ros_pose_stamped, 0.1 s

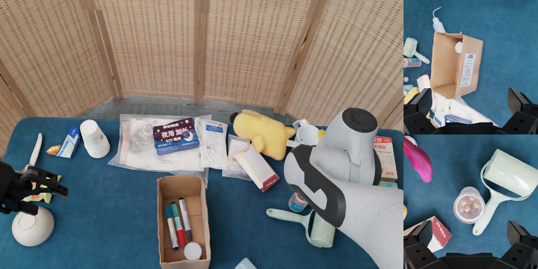R 486 -274 188, 0 0 -100, -98 -18 0, 85. L 306 339 396, 0 -56 -83, -27 80 -54, 85. Camera 77 20 1126, 50 2 -87, 8 -100 2
right_pose: {position: {x: 0.4861, y: -0.2736, z: 0.1879}, orientation: {x: -0.767, y: 0.642, z: 0.001, w: 0.000}}
right_gripper: {position: 0.0849}
left_pose: {position: {x: 0.3059, y: 0.3387, z: 0.3961}, orientation: {x: 0.131, y: -0.947, z: 0.290, w: 0.040}}
left_gripper: {position: 0.0850}

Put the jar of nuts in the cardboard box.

right_pose: {position: {x: 0.4865, y: -0.2730, z: 0.1837}, orientation: {x: -0.767, y: 0.642, z: 0.001, w: 0.000}}
left_pose: {position: {x: 0.3058, y: 0.3386, z: 0.3961}, orientation: {x: 0.132, y: -0.947, z: 0.289, w: 0.039}}
